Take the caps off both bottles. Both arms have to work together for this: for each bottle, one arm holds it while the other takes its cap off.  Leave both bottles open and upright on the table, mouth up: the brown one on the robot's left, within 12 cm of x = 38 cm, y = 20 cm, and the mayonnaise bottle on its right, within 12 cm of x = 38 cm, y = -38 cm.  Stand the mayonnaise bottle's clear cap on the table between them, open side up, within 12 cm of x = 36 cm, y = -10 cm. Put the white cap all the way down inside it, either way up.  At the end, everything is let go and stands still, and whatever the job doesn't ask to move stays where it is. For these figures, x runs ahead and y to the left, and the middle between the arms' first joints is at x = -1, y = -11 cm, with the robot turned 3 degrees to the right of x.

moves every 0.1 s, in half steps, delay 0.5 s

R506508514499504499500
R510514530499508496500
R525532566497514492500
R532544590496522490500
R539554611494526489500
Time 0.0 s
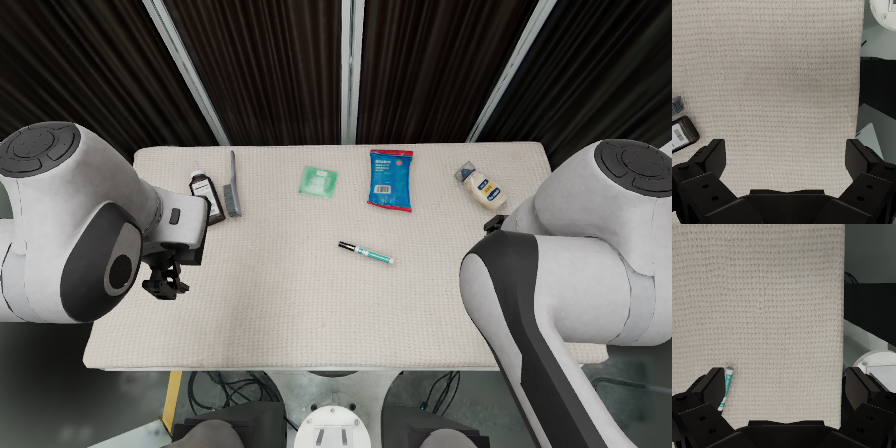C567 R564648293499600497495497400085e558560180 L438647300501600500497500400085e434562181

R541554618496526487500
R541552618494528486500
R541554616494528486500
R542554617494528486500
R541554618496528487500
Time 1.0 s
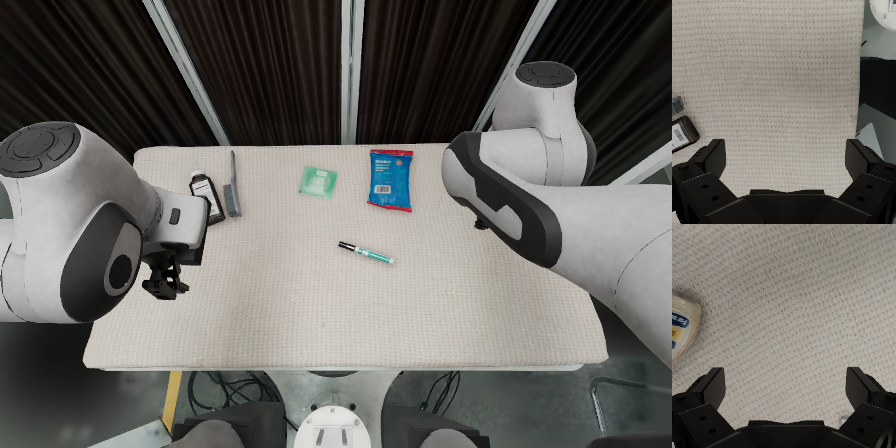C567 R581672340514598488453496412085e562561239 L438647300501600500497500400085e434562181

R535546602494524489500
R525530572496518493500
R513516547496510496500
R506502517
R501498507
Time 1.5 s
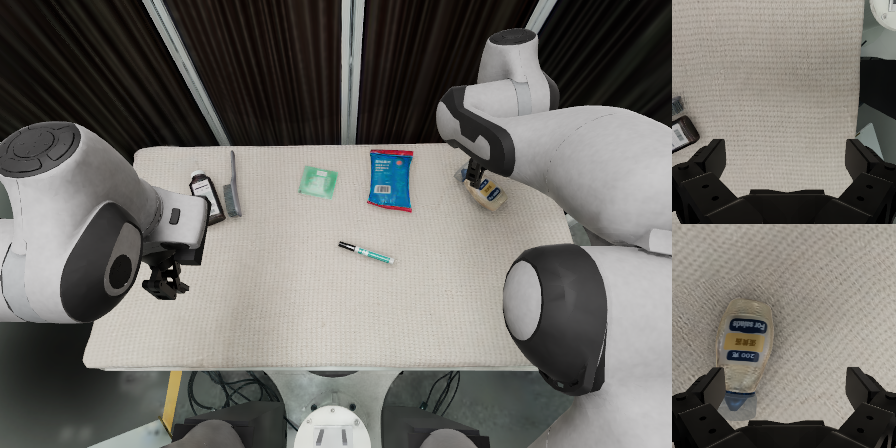C567 R592687370521595478431499427085e566580270 L438647300501600500497500400085e434562181

hold
hold
hold
R504510493
R507518487497502497500
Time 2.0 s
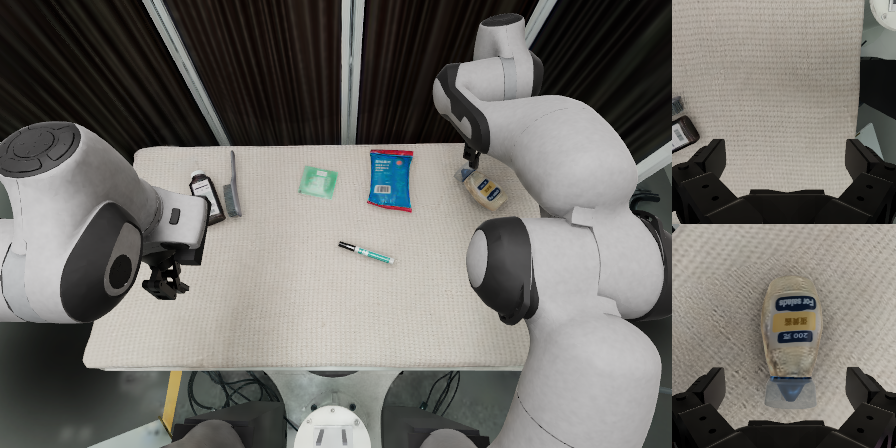C567 R596691381522594474425500434085e567597283 L438647300501600500497500400085e434562181

R514538477494502494500
R520552472493502493500
R524564467496500493500
R524564467496500493500
R517554474
R513548484
R513538490
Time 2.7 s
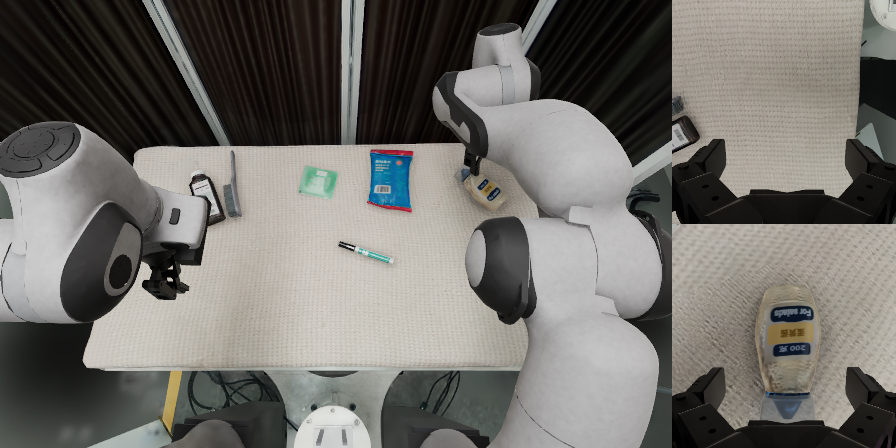C567 R598698376525592470424499435085e567598283 L438647300501600500497500400085e434562181

R511534489
R506522494
R504516499
R501506501500500500460
R501502501500500500460
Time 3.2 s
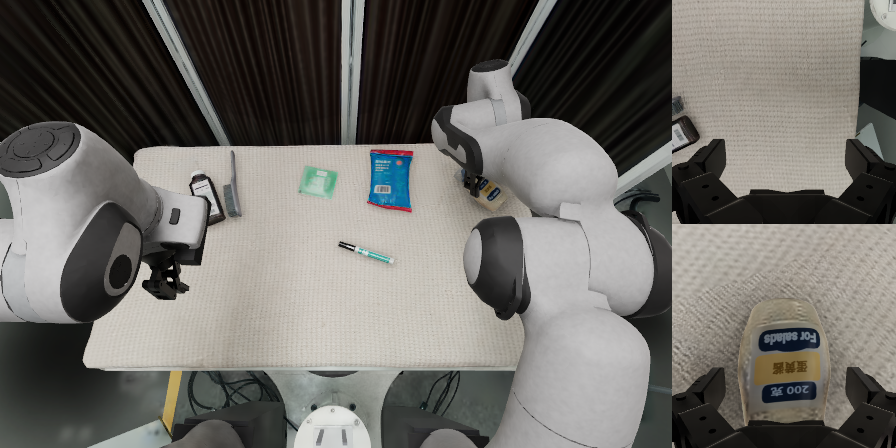C567 R603712370527591468424500435085e568600284 L438647300501600500497500400085e434562181

R501500501500500500460
R500502500500500500460
R500504500500500500460
R499504499500500500460
R500494500500500500460
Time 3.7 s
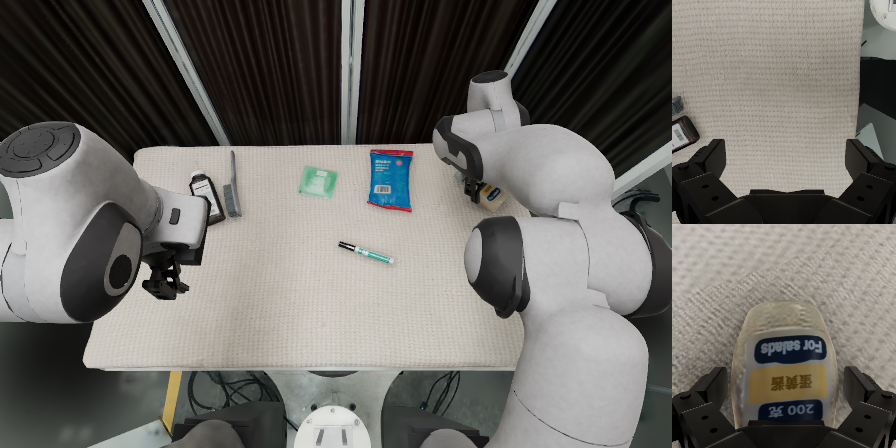C567 R604715369527591468424500435073e568601285 L438647300501600500497500400085e434562181

R501482499500500500460
R493456496499498504490 L514504506500500492500
R487432493499498507490 L527508512501500482500
R463424483499492527490 L557520528501498462500
R445436474498486542490 L578526538501498445500
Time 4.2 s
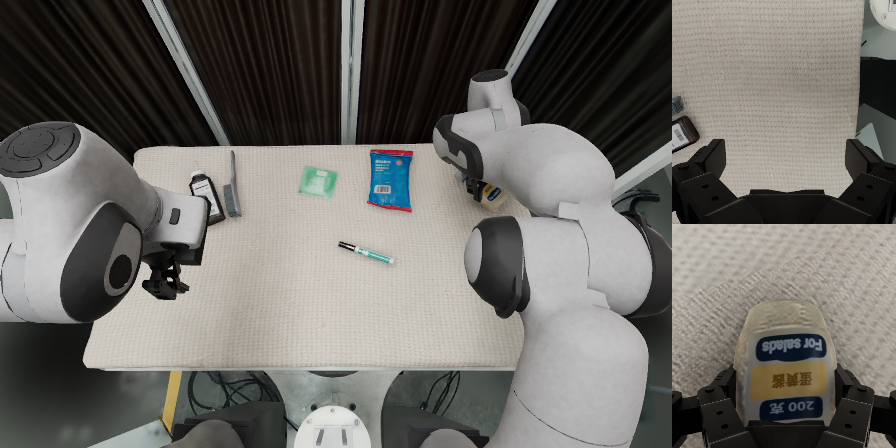C567 R604715369527591468424500435060e568600284 L438647300501600500497500400085e433561182

R422454460499482561490 L597534544501498434500
R405462457501476571490 L602534547504498431500
R394468454506476576490 L605532550504498428500
R396466454511476575490 L607532551504496428500
R398466453518478576490 L604530554502496429500
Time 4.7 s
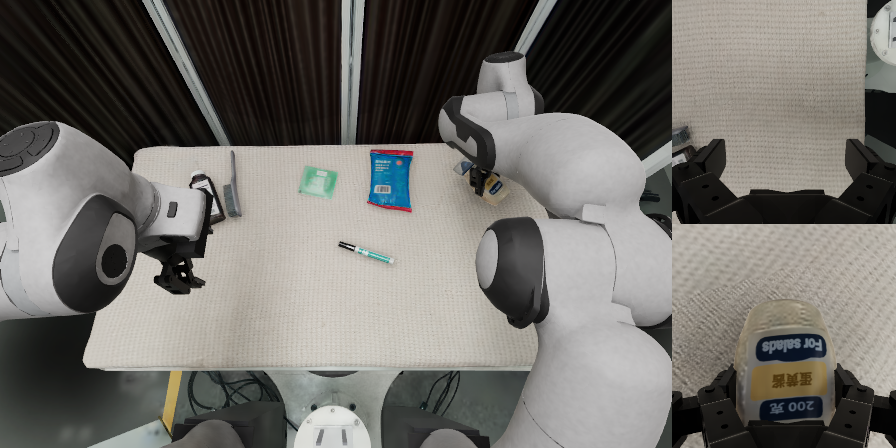C567 R596701366512594468429485431060e571592279 L449650304526596501499501400085e430559188

R396464454522480575490 L604530554502498429500
R396464454529484573490 L602528556504498428500
R395462453532486573490 L598530557505496429500
R395462453537492570490 L599530553505496429500
R398462456540496570490 L599530553505496429500
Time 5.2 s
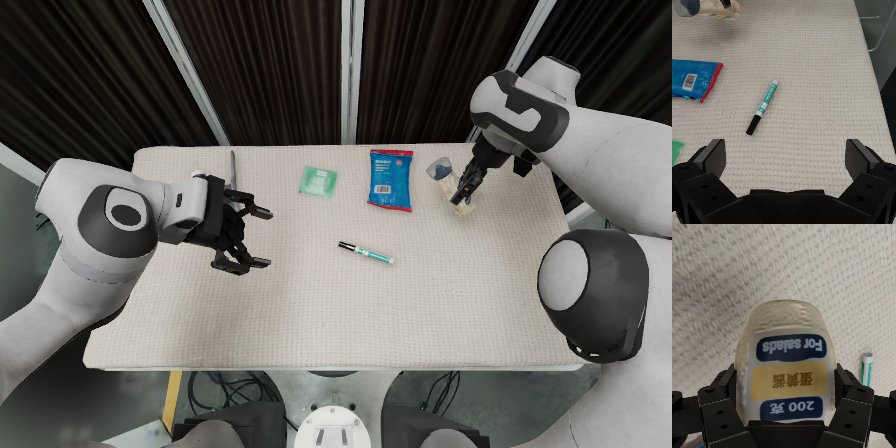C567 R569693355455584470470455416060e580582269 L476658316580560504504502400085e427556215

R408466460540500562490 L591528550504496433500
R419470465536502555490 L584526546502498441500
R445478479526502537490 L557512536502498458500
R466484486516500524490 L536508527501498473500
R487488496507500510490 L509500511500498489500
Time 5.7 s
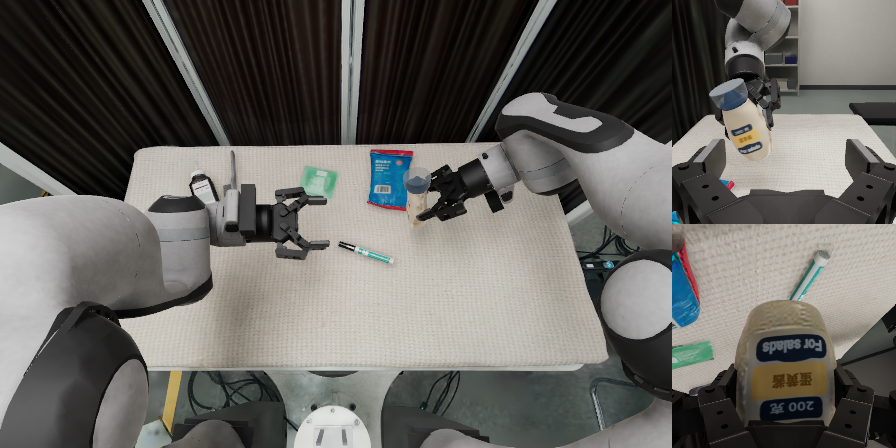C567 R542684343412545484506477403060e588579262 L503665329600498507507501400085e444566255

R494490500
R501496501
R499496501
R499494501
R499496501
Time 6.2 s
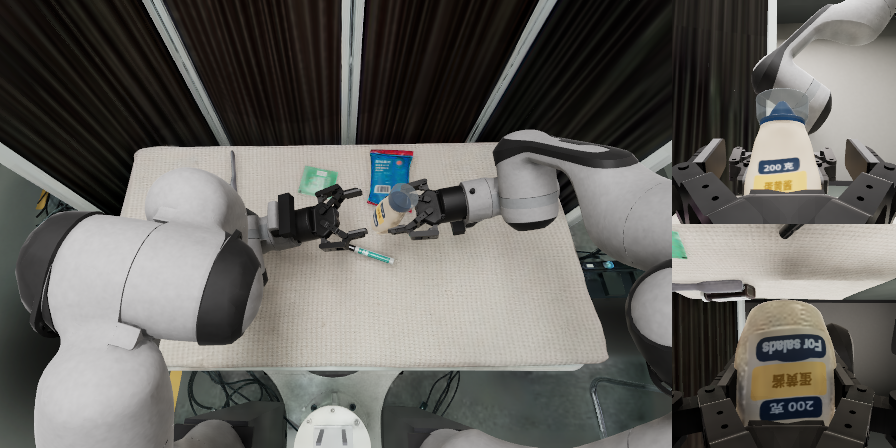C567 R528680337402519491509500400060e593580261 L517669336593464509509499400085e455586277

hold
hold
hold
hold
L510496501
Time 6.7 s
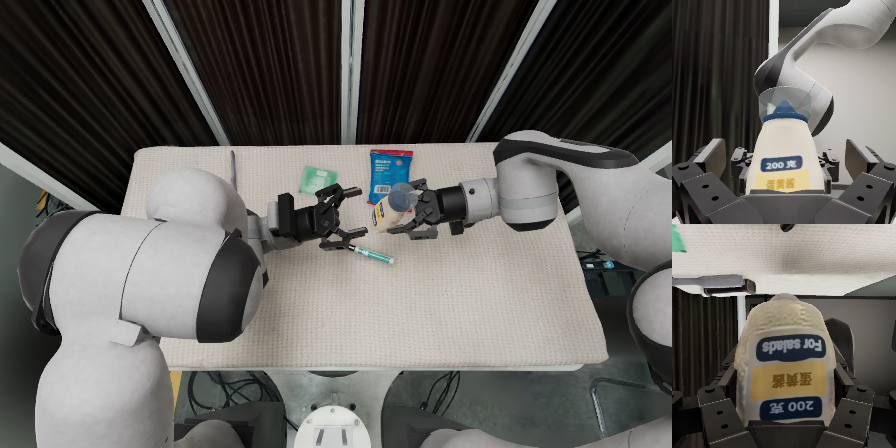C567 R528679337402519491509500400060e593580260 L517669336593464509509499400085e454586278

L517492503
L535482507
L550476509
L562472511
L564474512
L550482509
L537486508
L521494507
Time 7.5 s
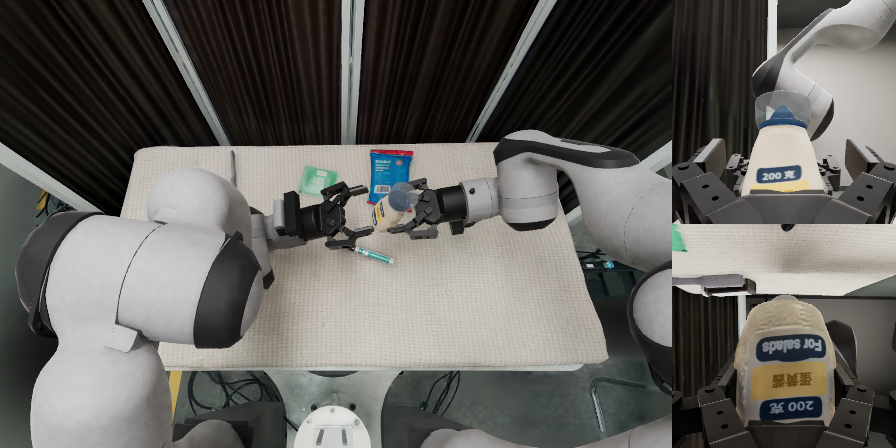C567 R528679337402519491509500400060e593580260 L523665336593464508509500400085e455584276

L516496507
L507498504501500501460
L503500503501500501460
L500502503499500501460
L501502501499500501460
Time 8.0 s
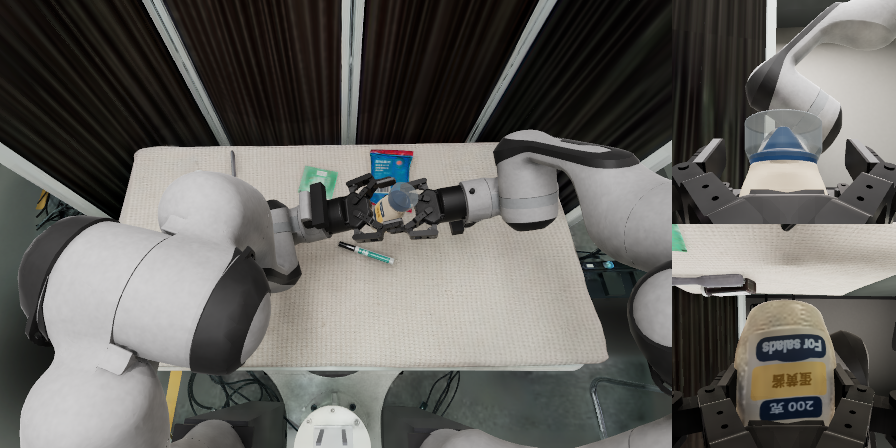C567 R528679337402519491509500400060e593580260 L535660338593464508509500400085e458582273

L501502501500500500460
L501500501500500500460
R500502500 L501498501500500500460
R499504499 L504494501500500500460
R496514499 L506482503
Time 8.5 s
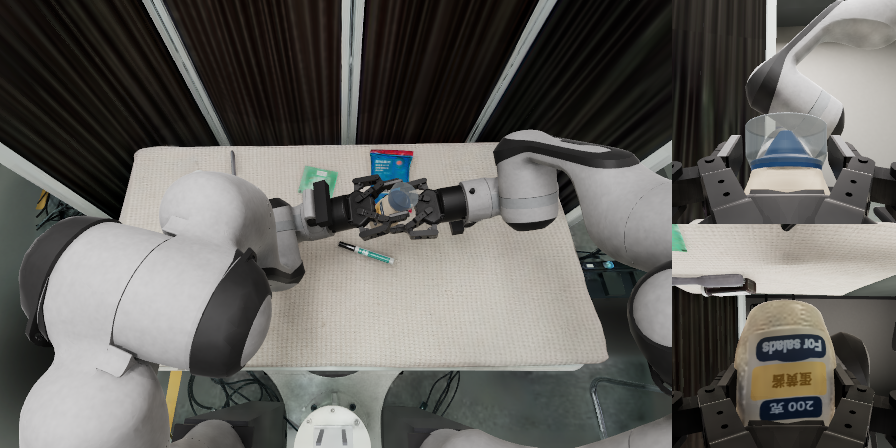C567 R528679337402519491509500400060e593580260 L536660338593464508509500400053e458582272

R493524499 L509470503
R497538494 L503472497489504503490
R506542491500500497490 L496488490476506507490
R522534483501498493490 L477518478452516515490
R528530474503496491490 L467536471431526519490
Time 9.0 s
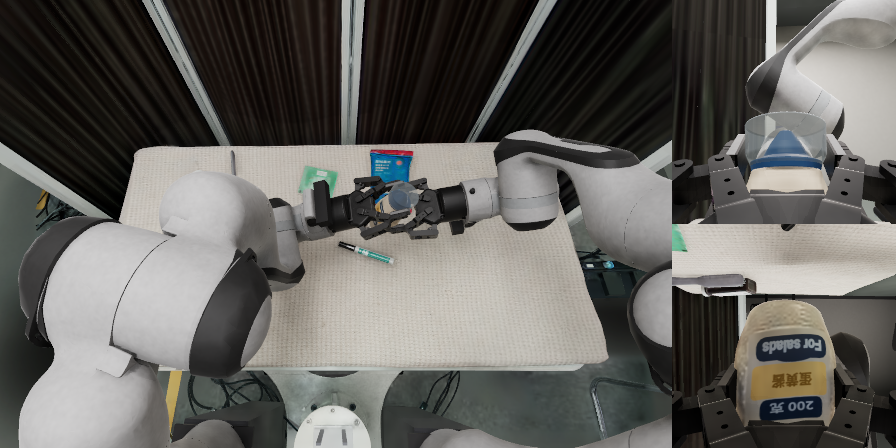C567 R529679337402519491509500400060e593580261 L536659338593465508509500400052e458580271

R537524469501496490490 L453552465417530525490
R542522466501498490490 L450558462407530526490
R545520463503498489490 L450560459404524529490
R544520461503496489490 L452558461404518532490
R542522463501496490490 L452560458404510535490
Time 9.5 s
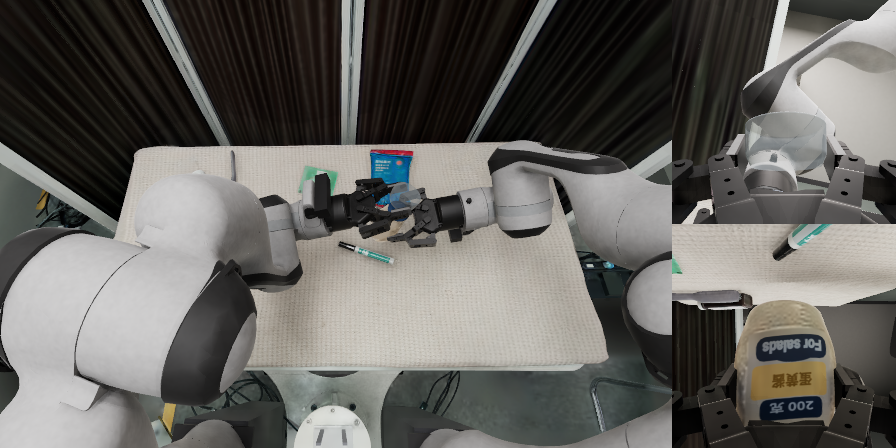C567 R531688333403522490511500401060e594582262 L534660335597477507498466406052e455575267

R542522466501496490490 L453560459403506536490
R545522463501496490490 L452560458404500538490
R544520461503496489490 L452560461404496540490
R541520464501496490490 L450558459407488543490
R539522466501496490490 L452560458408482547490
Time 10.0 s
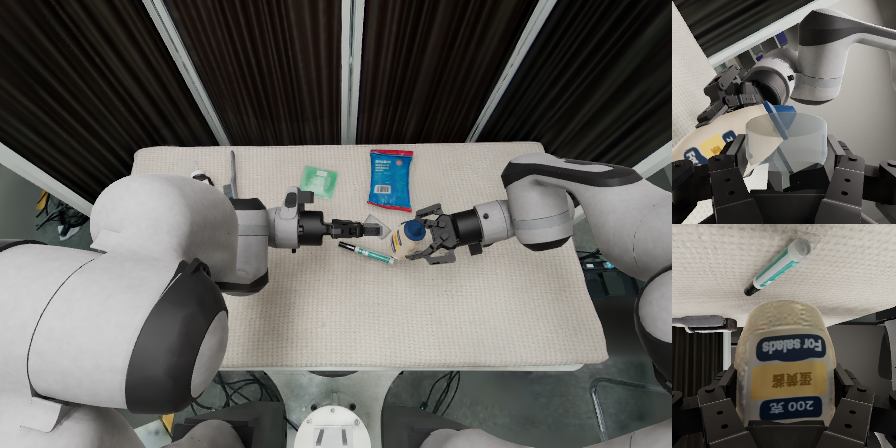C567 R542693324406531487513500401060e595579258 L521677324600506496505404472052e451572264

R531524474501498493490 L452562458411476547490
R522524480501498493490 L453560459413472549490
R511528489 L456558462424472546490
R504530496 L462554468434472542490
R501530501 L474548478456482527490
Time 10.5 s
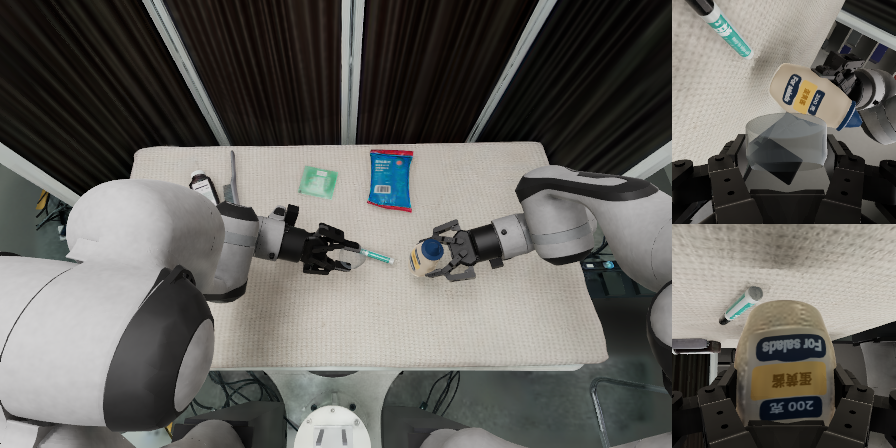C567 R553699315409539484517500401060e595577256 L508694314592535485537428559052e449569261

R504526501 L483546486476492516490
R504516501 L493538496490496507490
R503512500 L499532499
R501508501 L503520500
R501506501 L500516500
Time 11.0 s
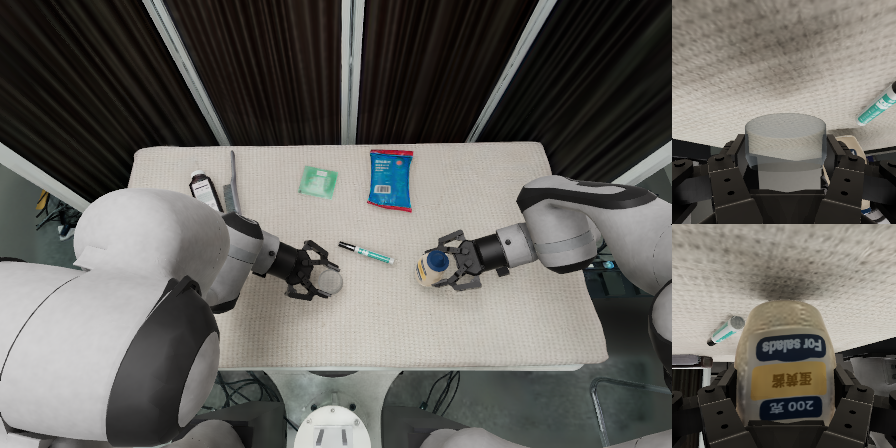C567 R555705312411542484517500402060e597579256 L497709305579556476532495595052e451569261

R501504501 L501506501
R503504500
R503504500
R503504500
hold
